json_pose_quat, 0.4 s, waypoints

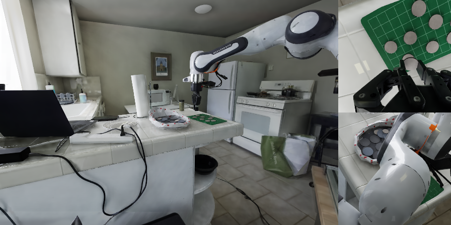R 708 -99 61, -1 2 -100, -72 70 2, 29. Camera 230 694 237, 65 -73 -21, -75 -67 -2
{"arm": {"position": [0.708, -0.099, 0.061], "rotation": [0.001, -0.390, 0.921, 0.009], "gripper": 0.029}}

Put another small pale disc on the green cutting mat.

{"arm": {"position": [0.688, -0.156, 0.052], "rotation": [0.001, -0.371, 0.928, -0.001], "gripper": 0.018}}
